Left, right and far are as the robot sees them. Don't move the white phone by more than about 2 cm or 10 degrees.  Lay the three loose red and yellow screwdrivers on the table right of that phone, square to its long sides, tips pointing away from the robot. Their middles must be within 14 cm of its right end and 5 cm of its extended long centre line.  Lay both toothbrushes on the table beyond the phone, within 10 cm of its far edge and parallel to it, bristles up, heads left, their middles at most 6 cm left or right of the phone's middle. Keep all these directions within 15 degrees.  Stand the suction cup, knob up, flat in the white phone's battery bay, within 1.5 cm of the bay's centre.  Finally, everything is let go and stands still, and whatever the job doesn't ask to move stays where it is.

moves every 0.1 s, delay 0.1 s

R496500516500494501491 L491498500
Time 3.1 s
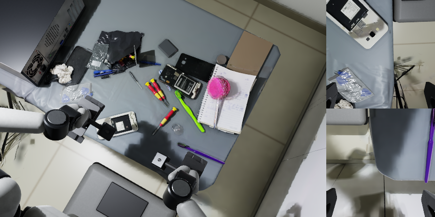C578 R511822263501600499549500587090e533734193 L434820305501600498449499414090e357732288

R490500532501487502490 L483496499
R486499548502478503485 L466493500
R483498553502473504491 L458491499
R483498553502470504485e498509536 L450490499e479459454
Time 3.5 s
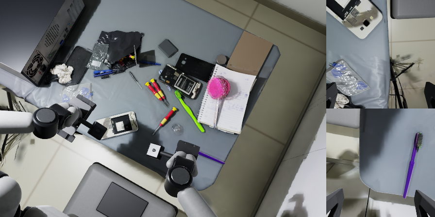C578 R507823276497600500529501596072e534737200 L425818306501600497448498414090e353727282

R483499551501469505490e497511536 L451489500e483463451
R484503549500469505485 L463487508503499499500
R484507548500469505491 L474488511504499500500
R482520541499469505485 L487495502
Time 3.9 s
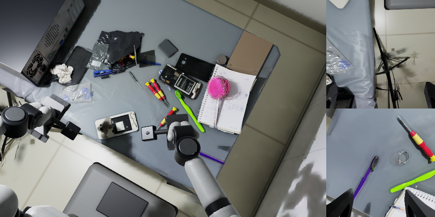C578 R502822298491600499486500599051e532743216 L408815305501600498449498414090e346715266

R482528538498469505490 L496499498
R484538530497469505489
R485544526497470505495
R487548515496474504500
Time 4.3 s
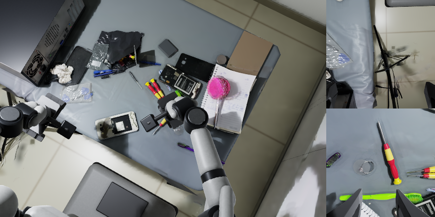C578 R499834314488599493445499583034e524755233 L406814306501600498450499414090e346713264

R487548507496478504500
R488539503498485503500
R488531502499491503500
R491516501500495502500
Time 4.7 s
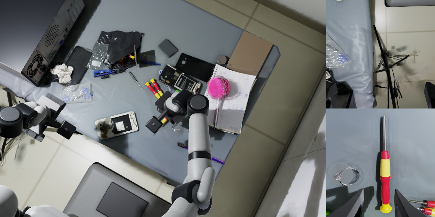C578 R497851317488598485425501567032e511765247 L406814306501600498449499414090e346713263

R493506499
R496501500
R498501500
R498502499
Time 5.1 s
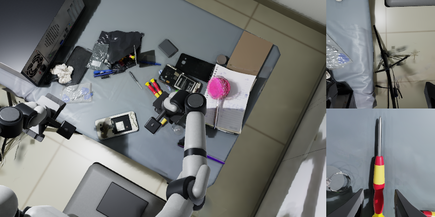C578 R496853317488598484423501564032e508767250 L405814306501600498449499414090e346713263

R498501499
R499501499
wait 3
R500504499
R500507498
R501508497
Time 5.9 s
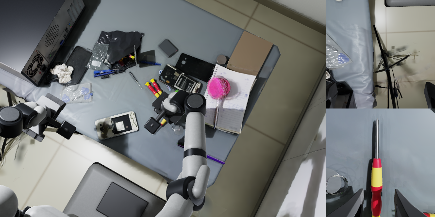C578 R495854317487598485424500564032e508767250 L405814306501600498449499414090e346713263

R501508498
R500506500
R498506501
R499505501
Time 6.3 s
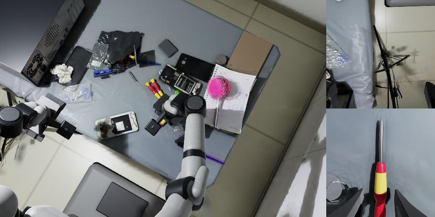C578 R496857316487598485424500565032e507768250 L405814306501600498449499414090e346713263

R499504500
R499502500500499500468
R499501500500499500468
R499500500500499500484
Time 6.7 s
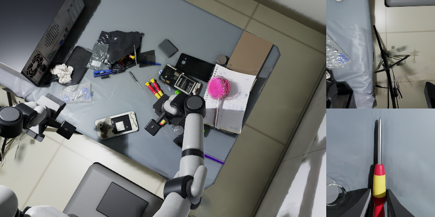C578 R496858316487598485424500565015e506769250 L405814306501600498449499414090e346713263

R500500500500499500489
R500497500500499500489
R500495500500500500489
R500490500
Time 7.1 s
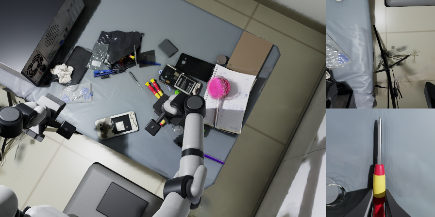C578 R495858316486598485423499564012e507769250 L405814306501600498449499414090e346713263

R504486500
R502478500500507498490
R497473498499514498490
R501482497499509498490
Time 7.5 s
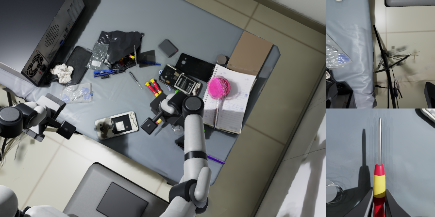C578 R491852316484598486428498569012e510767247 L405814306501600498449499414090e346713263

R509495497499503498490
R508501497
R506501498
R504500498
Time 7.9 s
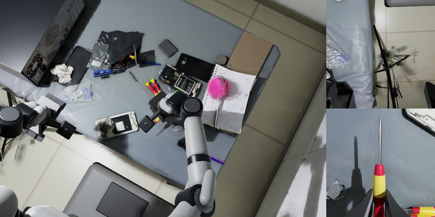C578 R491849317484598487431498573012e514765244 L405814306501600498449499414090e346713263

R503500498
R503500499
R503500499
hold
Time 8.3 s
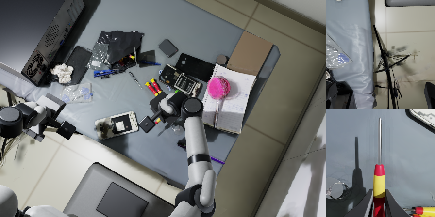C578 R492849316484598486431499573012e515765243 L405814306501600498449499414090e346713263

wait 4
R495499499500511500490
R491499498500522500490
R488500496500529500490
R489502496500534500490
R489502496501536501490
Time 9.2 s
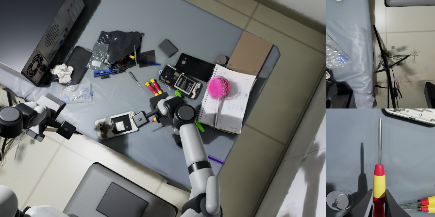C578 R490848316482598492460501592012e519766238 L405814306501600498449499414090e346713263

R489502496501536501490
R489502497501535501490
R488502497501535501490
R487503497500535501490
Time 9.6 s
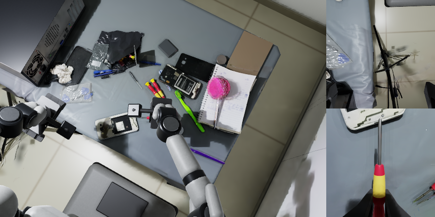C578 R486848315481598505519499598012e520770232 L405814306501600498449499414090e346713263

R487503497500535501490
R484503498501535502490
R482500501502535502490
R482504499501535501490
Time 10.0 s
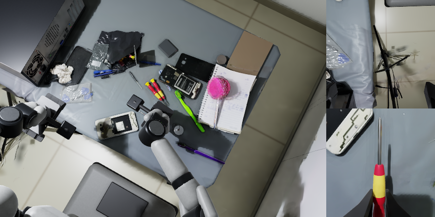C578 R484849313485598513561499579012e516778231 L405814306501600498449499414090e346713263

R481506498500535501490
R481507498500532502490
R484508500501529502490
R491511499500521501490
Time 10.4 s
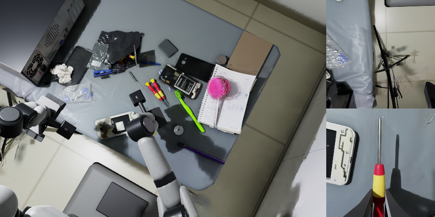C578 R479851313492598520592500539012e503794231 L405814306501600498449499414090e346713263

R496517499500516500490
R492518496499507501490
R495513499
R500506503
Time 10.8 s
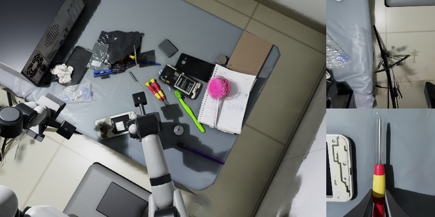C578 R477857312493598519597502525012e497799230 L405814306501600498449499414090e346713263

R501503503
R500500503
R500500502
hold
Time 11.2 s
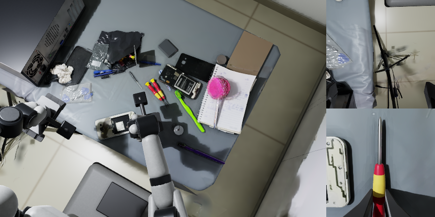C578 R478858312494598520597501524012e497800230 L405814306501600498449499414090e346713263

hold
hold
hold
hold
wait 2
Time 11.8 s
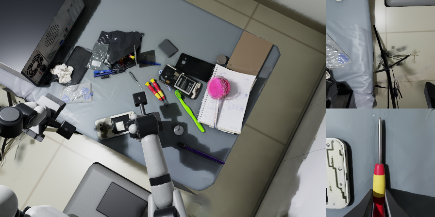C578 R478858312494598520597501524012e497800230 L405814306501600498449499414090e346713263

hold
R500500500500500500517
R500499500500500500517
R500492500500500500514
R500485500
R509474495498494500500
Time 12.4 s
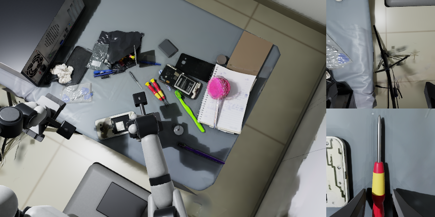C578 R478858312495598520597500525028e499798230 L405814306501600498449499414090e346713263

R519467489497488500500
R547474481497481496500
R555487473495476497500
R565494468493474494500
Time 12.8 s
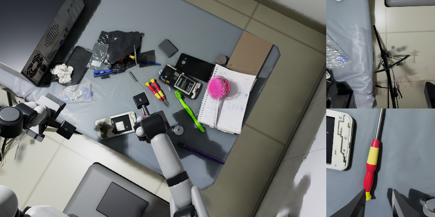C578 R484848307490598516589501547028e514782230 L405814306501600498449499414090e346713263

R569493473495474492500
R563491476496473494500
R559493474495473494500
R555498474496477494500
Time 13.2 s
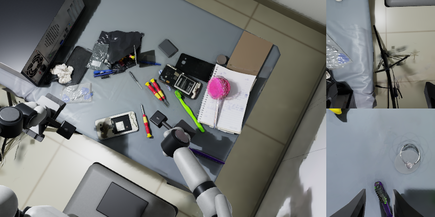C578 R507848295494600505562500578028e528753225 L405814306501600498449499414090e346713263

R549503475497481495500
R533513481497488497500
R519520487497494498500
R504514495499497500500
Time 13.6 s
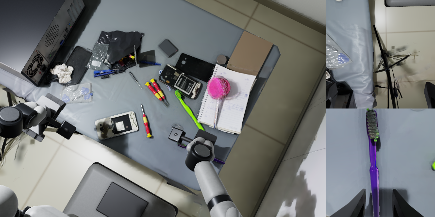C578 R526851288502600502542498591028e530745219 L405814306501600498449499414090e346713263

R494507496
R495501499
R496499500
R497499500
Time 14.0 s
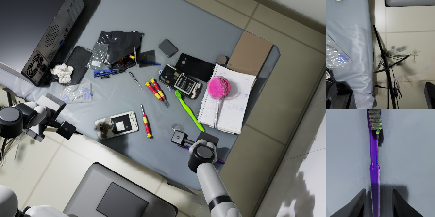C578 R527854286502600501540499591028e530746219 L405814306501600498449499414090e346713263

R497500500
hold
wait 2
R498505498
R497510497
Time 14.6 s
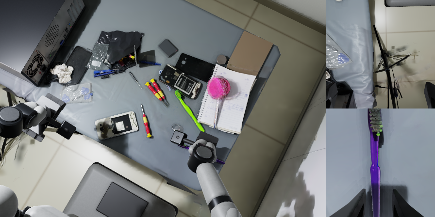C578 R526854286501600501540499592028e530747219 L405814306501600498449499414090e346713263

R498512498
R499511500500500500500
R502509500
R502507501
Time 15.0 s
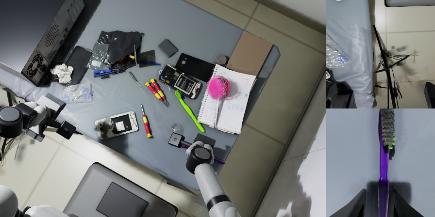C578 R524858285500600499540501592028e530749219 L405814306501600498449499414090e346713263

R502504503501500500473
R503502503501501500473
R502501501500501499488
R502501500500501499491
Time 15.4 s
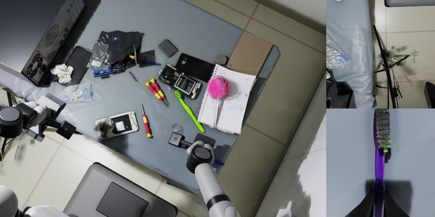C578 R524859286500600500540500592010e530750220 L405814306501600498449499414090e346713263

R501496500500500500491
R502491500500500500491
R503487500
R503483500
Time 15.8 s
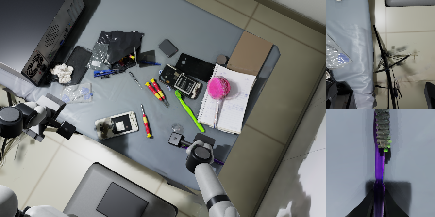C578 R524857287500600501539499592010e530749220 L405814306501600498449499414090e346713263

R499481500499494499491
R495479501499488499491
R497486503500491500491
R503493502
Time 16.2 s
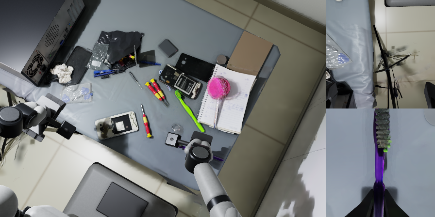C578 R521851287499600500530500595010e530745219 L405814306501600498449499414090e346713263

R504498498
R504499497
R504499498
R504499498
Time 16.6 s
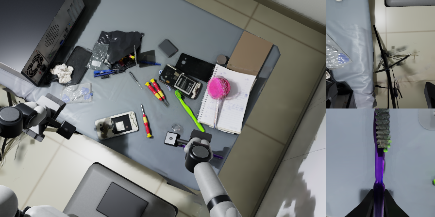C578 R521850288499600501528500596010e530744219 L405814306501600498449499414090e346713263

R503499499
R502500499
hold
hold
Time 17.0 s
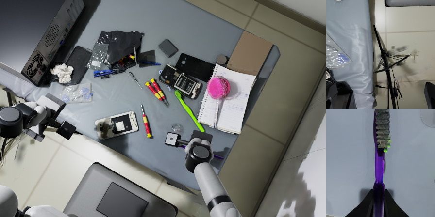C578 R522850287500600500529500596010e530744219 L405814306501600498449499414090e346713263

R485494508500498499491
R470489515500495499491
R449490526501490501491
R438494532501488501491
R436499530500488500491
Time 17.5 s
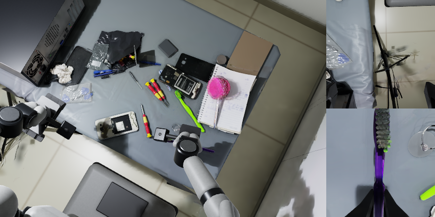C578 R508847295501600500520500598010e527745226 L405814306501600498449499414090e346713263

R435500530500487500491
R436500530500486501491
R439501529500486500491
R436502528500486500491
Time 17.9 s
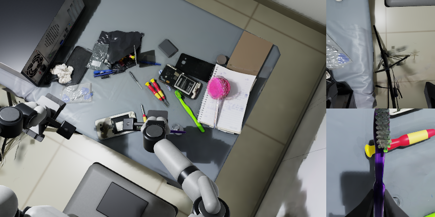C578 R486847305501600500503500600010e519749238 L405814306501600498449499414090e346713263

R434501528500485501491
R434501528500486501491
R434501528500487501491
R439507525500489502491
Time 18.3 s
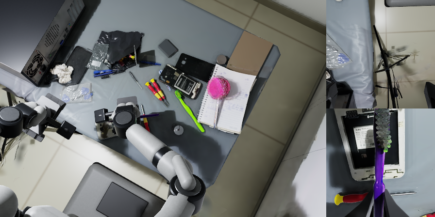C578 R463848317502600500484500599010e506754251 L405814306501600498449499414090e346713263

R443512523500491502491
R464521512500495501491
R479525504500497501491
R491520501
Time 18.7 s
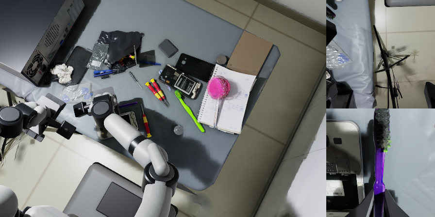C578 R446855324501600499474501596010e491761259 L405814306501600498449499414090e346713263

R496514501
R494507502
R493504502
R495502502
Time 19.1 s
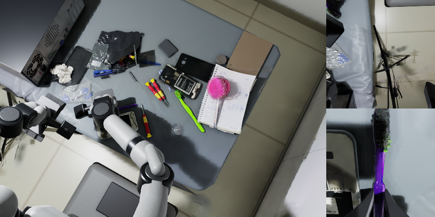C578 R446859324501600499474501597010e489764259 L405814306501600498449499414090e346713263

R496501501
R497501501
R497501501
R497501501
R497500500
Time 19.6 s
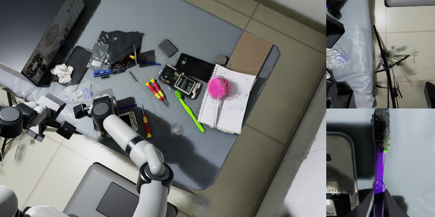C578 R445859324501600500474500597010e488765259 L405814306501600498449499414090e346713263

R498500500
hold
hold
hold
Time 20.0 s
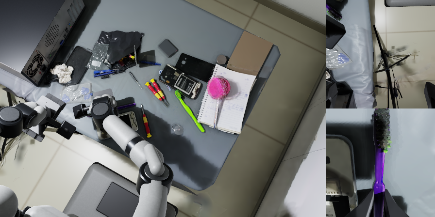C578 R445859324501600500474500596010e488765259 L405814306501600498449499414090e346713263

hold
R500500500500500501517
R500500500500500500517
R500496500500500500514
R501492500
R502482501500503501500
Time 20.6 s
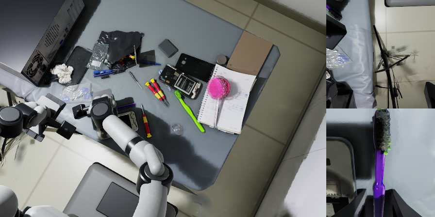C578 R444859324500600501473500596026e489764259 L405814306501600498449499414090e346713263

R507474502500506501500
R522474510500517502500
R533477518501526503500
R540488520501530504500
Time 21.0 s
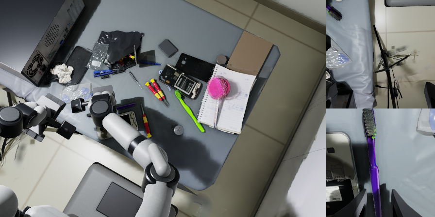C578 R449848328496600502493497600026e493762258 L405814306501600498449499414090e346713263

R539496519502531504500
R534500518503532504500
R533503516503532504500
R534504517503532504500
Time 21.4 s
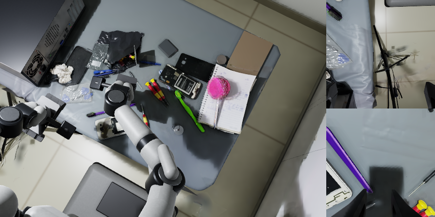C578 R462846336494599510532493594026e495763257 L405814306501600498449499414090e346713263

R533504518504531504500
R527507517504527503500
R523509516503523503500
R515515510502515502500
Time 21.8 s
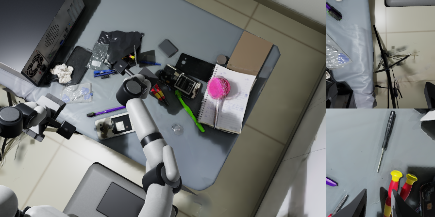C578 R476848344495598518568490572026e492768258 L405814306501600498449499414090e346713263

R508518505501509501500
R499513502500504501500
R497503502
R498497503
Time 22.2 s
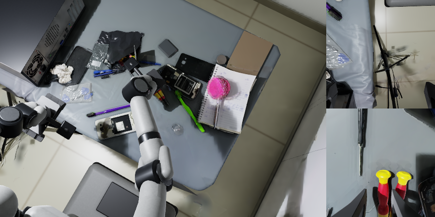C578 R480855345497598518577491563026e488770260 L405814306501600498449499414090e346713263

R500496503
R501497503
R501498502
R501498501
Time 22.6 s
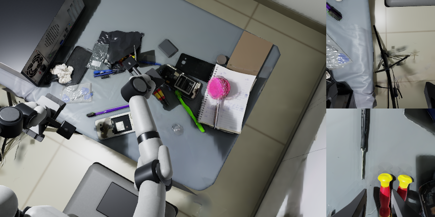C578 R479854346496598519577491563026e487770260 L405814306501600498449499414090e346713263

hold
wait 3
R503502500
R506503501
R504505501
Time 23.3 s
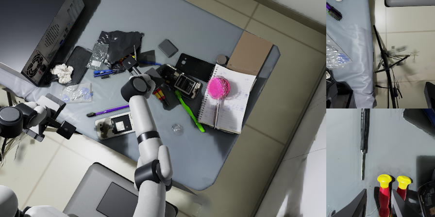C578 R479854346496598520577490563026e487770260 L405814306501600498449499414090e346713263

R502506500
R497505502
R496505502
R497507499
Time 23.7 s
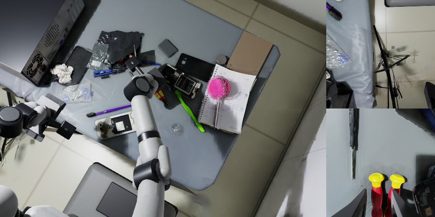C578 R481856347497598520577490563026e486769261 L405814306501600498449499414090e346713263

R497507499
R498507499
R498508497
R498508495499500501475
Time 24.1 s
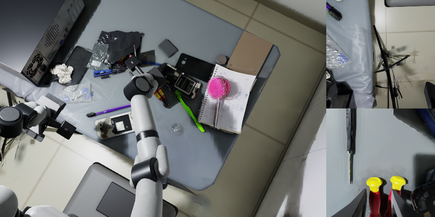C578 R481856348497598521577489563026e485769261 L405814306501600498449499414090e346713263

R498508495499500501475
R497506496499500501489
R498505496499500501492
R497503496499500501492
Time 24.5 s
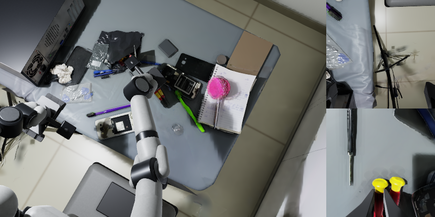C578 R481857348497598521577489563009e485770261 L405814306501600498449499414090e346713263

R498500496499500501492
R499494496
R501490496
R503482492499493500500
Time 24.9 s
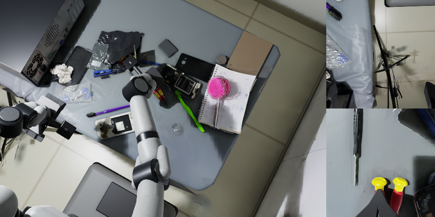C578 R480856346496598520577490563000e488770260 L405814306501600498449499414090e346713263

R505474490500486500500
R507479495500491499500
R500500500500500500500
R500500500500500500500
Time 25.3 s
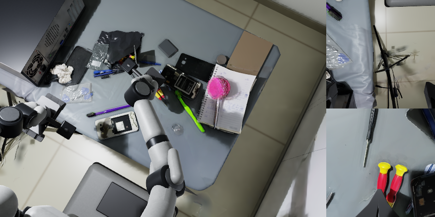C578 R480849344494598521569489572000e495769256 L405814306501600498449499414090e346713263

R498497500
R502493503
R502495502
R501496501
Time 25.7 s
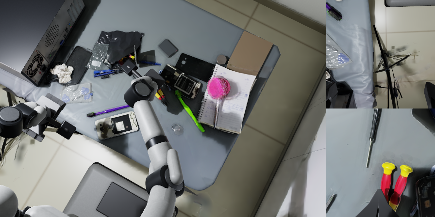C578 R480851344494598520568489572000e495770256 L405814306501600498449499414090e346713263

R501496501
R501496502
R500497501
hold
